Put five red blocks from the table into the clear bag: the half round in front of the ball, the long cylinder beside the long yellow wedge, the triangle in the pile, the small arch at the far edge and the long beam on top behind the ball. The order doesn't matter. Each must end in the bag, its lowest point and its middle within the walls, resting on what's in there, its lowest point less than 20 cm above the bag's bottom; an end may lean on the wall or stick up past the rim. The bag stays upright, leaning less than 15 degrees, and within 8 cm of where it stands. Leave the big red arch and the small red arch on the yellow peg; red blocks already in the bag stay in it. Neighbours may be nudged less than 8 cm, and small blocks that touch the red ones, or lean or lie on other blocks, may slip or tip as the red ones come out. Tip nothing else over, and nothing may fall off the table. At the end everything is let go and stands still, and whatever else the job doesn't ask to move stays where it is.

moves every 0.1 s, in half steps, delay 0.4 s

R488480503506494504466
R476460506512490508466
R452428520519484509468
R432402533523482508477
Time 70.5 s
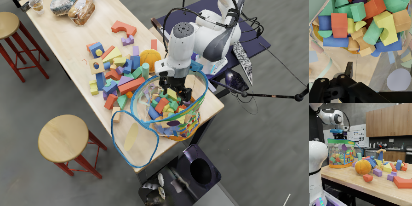C563 R517712360497598478576488436085e587628471

R402396561521482504485
R382398585520484500494
R372430614515488494500
R371456632508490488500
R379492644504494483500
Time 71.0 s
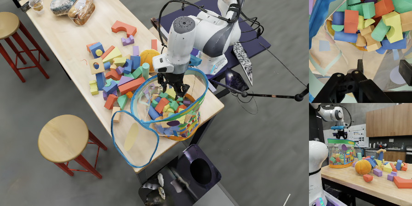C563 R510700364493599486581497442050e586628471

R388514651498496479500
R400538649494498476500
R410550646489500474500
R417564643487502475500
R421572642487502473500
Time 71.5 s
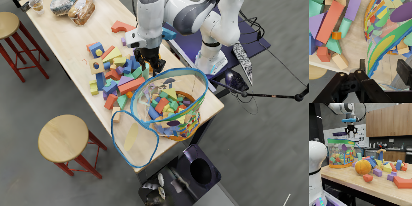C563 R486693390499600490583495444050e581628471

R425580642485502474500
R425582640485502474500
R420584640485502474500
R417582637485502474500
R410582636487502473500
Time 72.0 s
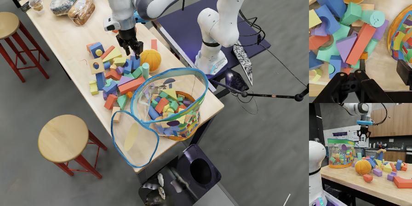C563 R469706420513598484579479443050e572629470

R405582635487502475500
R398584634487500475500
R394586634485500476500
R388590632486498478500
R386592631486496478500
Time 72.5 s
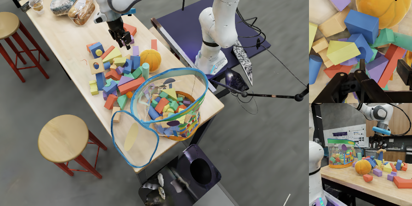C563 R456724448527593474572463442050e553634467

R386588615485492480500
R387584602486488482500
R395568570486486487500
R401552544485484491500
R420522521488484498500
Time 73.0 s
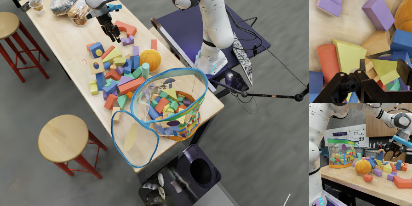C563 R440741474538586466565449444050e526651468

R434494508493486505500
R455474502499490507500
R475474497500494504500
R487482499
R492488501
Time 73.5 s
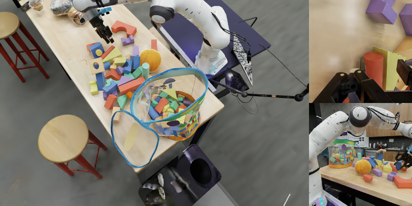C563 R428755484547579462563439451050e507675477

R493492503
R492494501
R493494499
R495494498
R498494496
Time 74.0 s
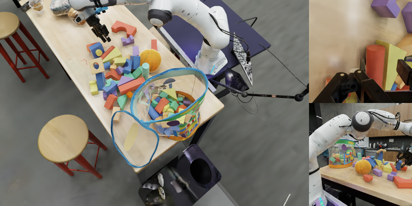C563 R426752484547580463565440453050e505681479

R498496496
hold
hold
hold
hold
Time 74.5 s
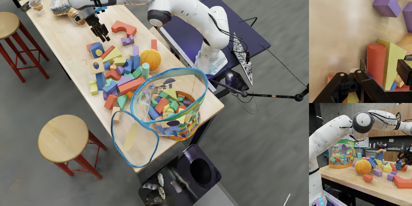C563 R424751484546580463566441454050e505682480

R507508495
R512516493501498497500
R522530484
R528542479504498498500
R530548479
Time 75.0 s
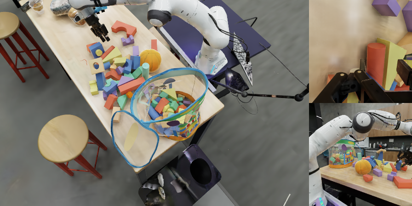C563 R424751484546580463565441453050e505682479

R535544479
R536532487505496502500
R536522493503494503500
R534516499503494503500
R532516504504494505500
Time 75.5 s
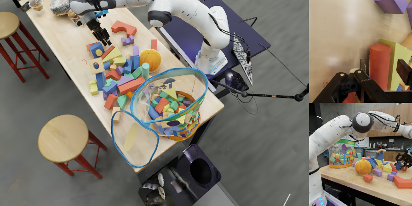C563 R426758480548579462563439453050e505681477

R526510506504492505500
R524506510504492505500
R520502511504492505500
R518502512504492505500
R519504509504492505460
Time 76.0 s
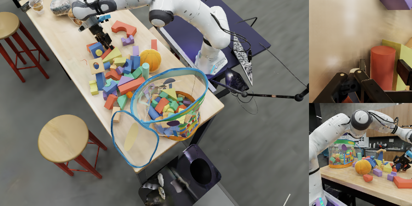C563 R429763477548579461562438452050e506677474

R519506509504492505460
R520506507503492503460
R519510509503494501462
R517512510503494501469
R517510510503496501472
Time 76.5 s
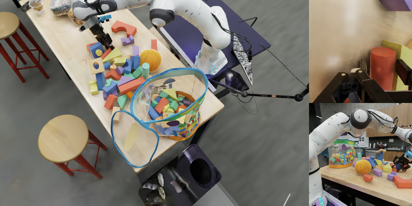C563 R430762477547579462564439452039e507675474

R520504511504496500472
R520496511504496498472
R524484510
R526472506
R524450494
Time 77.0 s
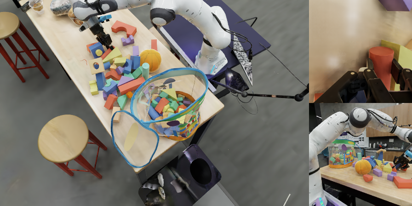C563 R430762477547580463565440453029e508674473

R522432484
R521410474
R524396470
R523402473
R521414478502504495490
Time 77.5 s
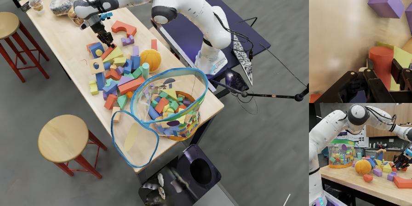C563 R432757478547581465566441453029e510669472

R518446486501504493490
R516472491501504493490
R514492496501504493490
R512498497501504493490
R512498497501504493490
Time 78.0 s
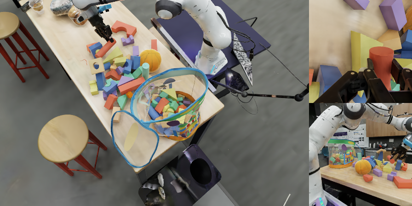C563 R434740474546581465568442455029e514663471

R510496498501504493490
R507496497502504495490
R504498498
hold
hold
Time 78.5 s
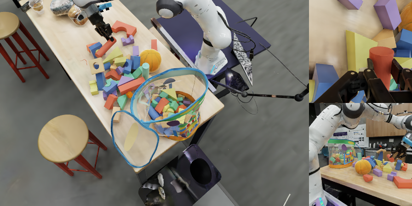C563 R434739473547581464567441454029e515662471

hold
hold
R517488493
R534476488503502501490
R564454471503506503490
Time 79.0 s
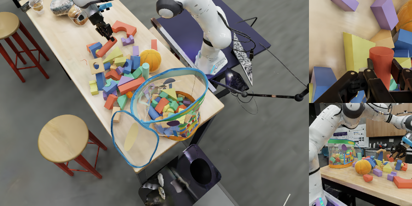C563 R435739473548580464565440453028e517659470

R587436459504508505490
R605418441506512508490
R620410424504514509490
R627406405505516511490
R628406392503516512490
R623408381504516514490
R618410372505518513490
